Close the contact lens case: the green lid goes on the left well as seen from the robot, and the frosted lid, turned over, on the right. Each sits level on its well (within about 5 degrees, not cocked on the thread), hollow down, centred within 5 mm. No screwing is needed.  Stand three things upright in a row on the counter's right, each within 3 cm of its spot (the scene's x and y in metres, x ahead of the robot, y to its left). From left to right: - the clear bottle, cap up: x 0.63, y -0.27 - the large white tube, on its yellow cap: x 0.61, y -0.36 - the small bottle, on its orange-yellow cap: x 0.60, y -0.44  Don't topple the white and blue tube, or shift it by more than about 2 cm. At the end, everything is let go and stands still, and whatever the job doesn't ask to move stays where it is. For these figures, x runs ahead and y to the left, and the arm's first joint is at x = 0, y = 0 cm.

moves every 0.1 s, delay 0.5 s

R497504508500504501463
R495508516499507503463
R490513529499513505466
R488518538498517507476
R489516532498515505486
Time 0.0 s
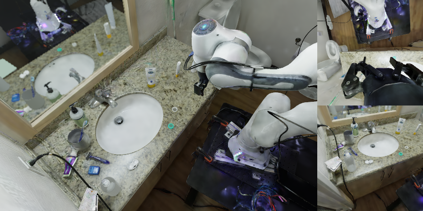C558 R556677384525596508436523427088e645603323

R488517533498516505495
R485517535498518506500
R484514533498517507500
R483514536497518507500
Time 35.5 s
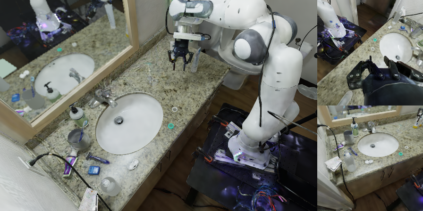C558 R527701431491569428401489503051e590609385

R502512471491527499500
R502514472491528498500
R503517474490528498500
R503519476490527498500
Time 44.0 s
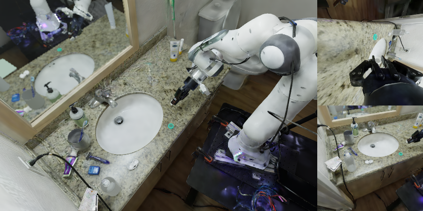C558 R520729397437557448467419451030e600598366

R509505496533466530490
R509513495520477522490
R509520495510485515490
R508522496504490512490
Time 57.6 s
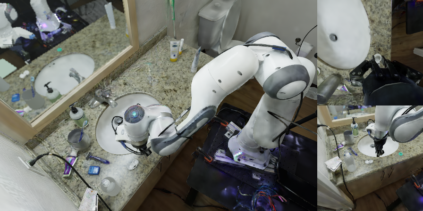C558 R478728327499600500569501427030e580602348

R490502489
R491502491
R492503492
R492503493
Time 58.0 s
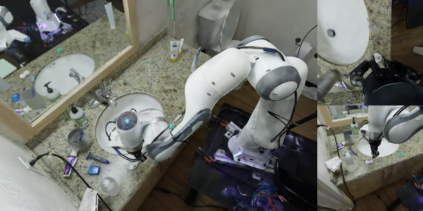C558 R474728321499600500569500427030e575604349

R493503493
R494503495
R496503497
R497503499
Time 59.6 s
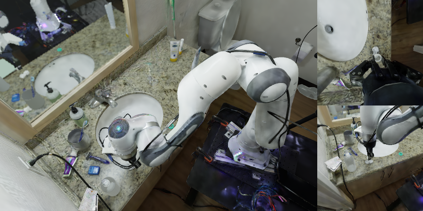C558 R469729315500600500568500427030e570607349

R505505505500497500490
R508512510500495500490
R510520510500494500490
R509525509499494500490
R506526506499494501490
R502521503498495502490
R500518502498496502490
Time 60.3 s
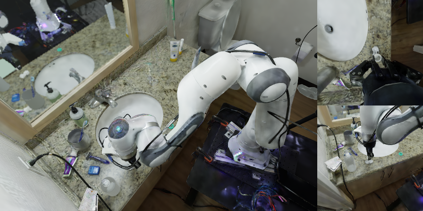C558 R469729315500600500568500427030e569608349

R499515501498497503490
R499513501499497503490
R499513502499497503490
R499513502499498503490
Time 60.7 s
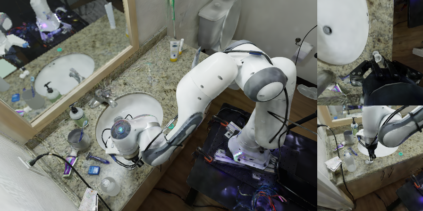C558 R472734318502600501570499429030e568609350

R498512502499498503490
R499511501499498502490
R499511501499498502490
R498508501499498503490
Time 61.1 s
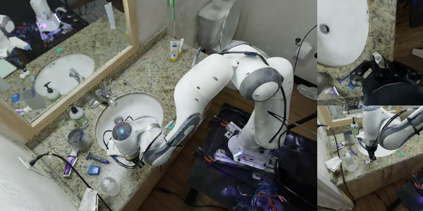C558 R472738318502600500571499430030e566610351

R498506501500498503490
R498505501500499503490
R498504500
R498503500
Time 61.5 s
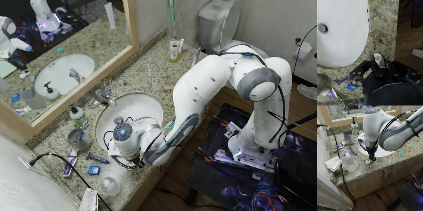C558 R472741318503600500572498430030e565611351

R499503500
R500503500
R501502500
hold
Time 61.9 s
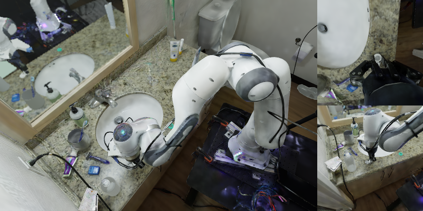C558 R472742318502600500572498431030e565611352

R503501501
R503500501
R503500501
R503500501
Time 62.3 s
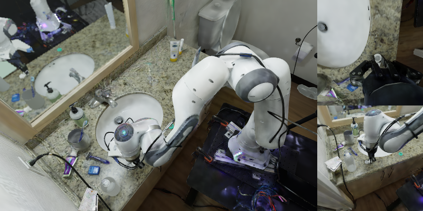C558 R471742318500600500572500431030e565611351

R502500501
R502500501
hold
hold
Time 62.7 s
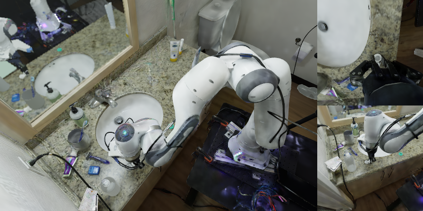C558 R471742318500600500572500431030e565611351

R501500501500499499522
R501500501500499499522
R501500500500500499522
R499499500499500500515
R497497499499500500506
R496497498
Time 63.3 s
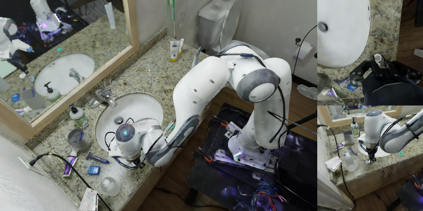C558 R472742318500600500572500431030e565611351

R496497498
R496497498
R497497498
R498498498
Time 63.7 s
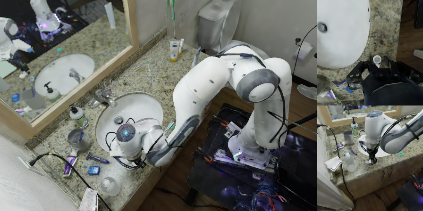C558 R473743319500600500573500431052e565611351

hold
hold
R502489499
R503477500
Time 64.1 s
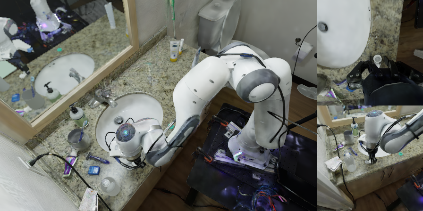C558 R472743319500600500573500431052e565611351

R511472512
R521470523
R526474528
R534484534
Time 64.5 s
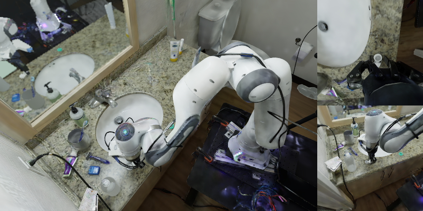C558 R471742318500600500573500431052e565611351

R540493537
R543499539
R535500531
R533501531502500503500
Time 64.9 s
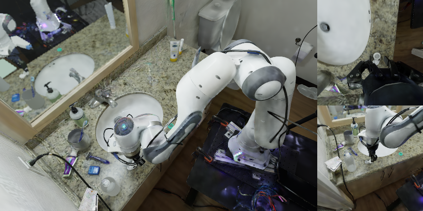C558 R472736320500600498573498431052e569608351

R532502531502500503500
R535503534502500503500
R529501529502500503500
R530501531502500504500
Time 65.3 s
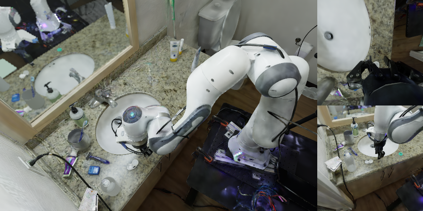C558 R481733330503600498573497431052e578603351

R531501533502500504500
R534502537502500504500
R528501532502501504500
R528500533502501503500
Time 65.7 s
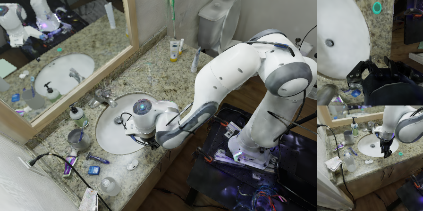C558 R490734339503600498573496432052e584600350

R529500533502500503500
R531501535502500503500
R527501531502500504500
R525501528503500504500
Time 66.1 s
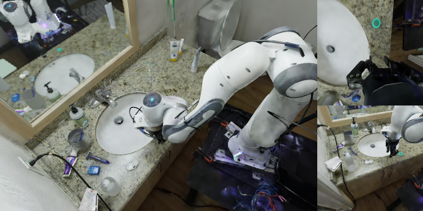C558 R498736347503600498573496432052e590598348

R521500525503500504500
R519499522503500503500
R516499520502500503500
R514499517502500503500
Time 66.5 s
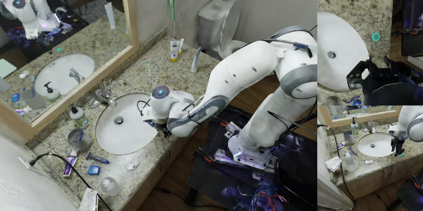C558 R506737356503600497573496432052e595596347

R511499515502500503500
R509499513502501503500
R508499512502501503500
R508499512502500503500
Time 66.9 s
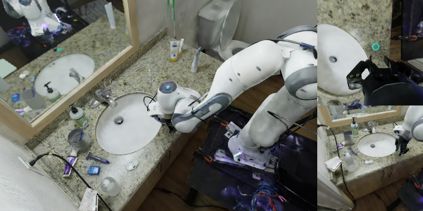C558 R512738363503600498573497432052e598596345

R508499512502500503500
R507499510502500503500
R504498508502501503500
R503498506502501503500
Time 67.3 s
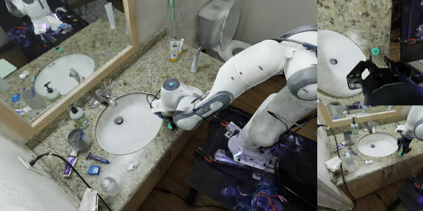C558 R515738366503600498573496432052e600595345

R501498505502500503500
R501498505502500503500
R501498505502500503500
R502499504502500503500
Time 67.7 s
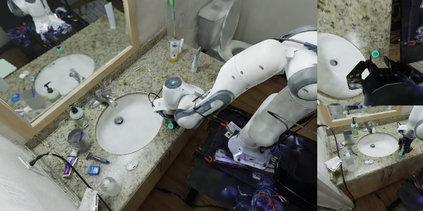C558 R517738368503600498573496432052e600595345

R502499502
hold
hold
R499499498
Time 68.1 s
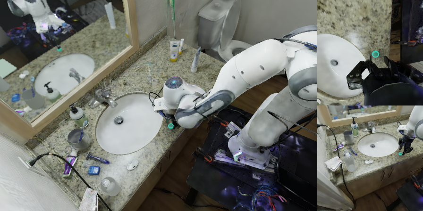C558 R517738368502600498573497432052e601595344

R498500498
R498501498
hold
hold
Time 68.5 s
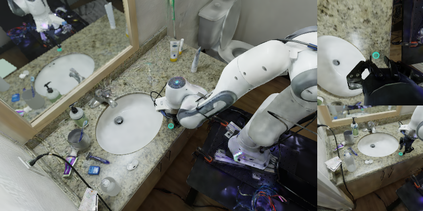C558 R518738370500600500573500431052e602595344

hold
hold
R499506500
R498511501
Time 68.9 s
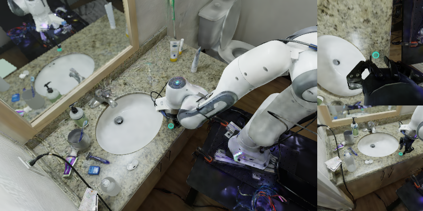C558 R518737369500600500573500432052e603595343

R499513501
R499515501
R500515501
R500514502
R500513503
R500512504
R500511504
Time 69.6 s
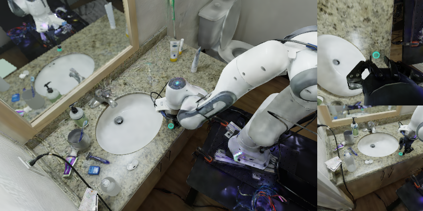C558 R518739369499600500573501432052e601595344

R500509504
R500506504
R500504504
R500503504
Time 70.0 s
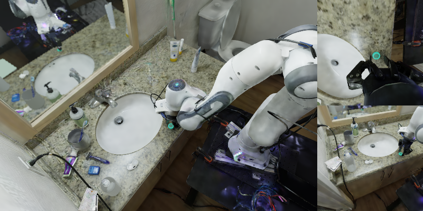C558 R517742369499600499573500432052e599596346

R500503504
R500503504
R500502504
R500502503
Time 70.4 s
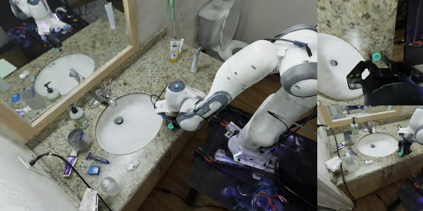C558 R517744369499600498573500432052e597596348

R499501502
hold
R498499499
R498499499
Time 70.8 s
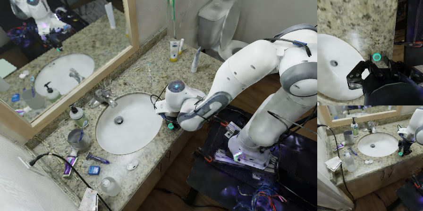C558 R518744369499600499573500432052e597596348

R499499498
hold
hold
hold
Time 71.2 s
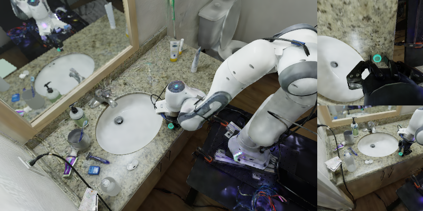C558 R518745370500600500573500431052e596596348

hold
hold
R501500500500501499460
R501500500500500499460
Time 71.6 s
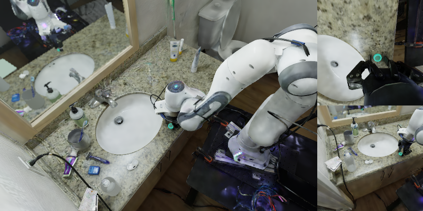C558 R517745370499600500573500432052e596596348

R501500500500500499460
R501500500500500499461
R501500500500500499469
R501500500500500499470
R501500500500500499470
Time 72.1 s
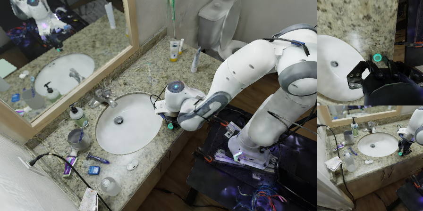C558 R517745370499600500573500431039e596596348

hold
hold
hold
hold
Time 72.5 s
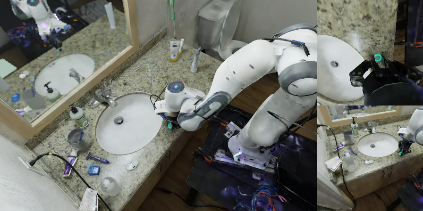C558 R517745370500600500573500431030e596596348

R499490499
R498479498
R488470487
R478463476
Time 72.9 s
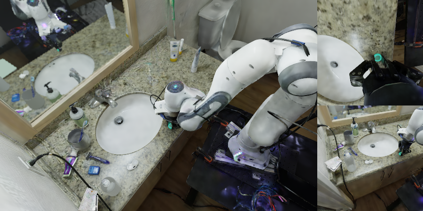C558 R517745370500600500573500431030e596596348

R471467465
R468473458
R470481458
R470487460
R469491461
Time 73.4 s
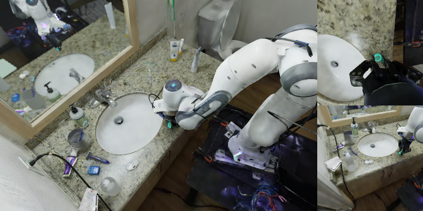C558 R516741369502600500573499432030e597596347

R469495463
R467497463
R466498462
R466498463
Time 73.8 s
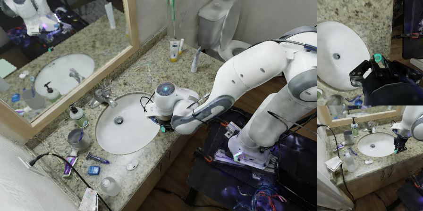C558 R507733359501600502573500432030e598596344

R465497462
R464497461
R465497462
R465498461
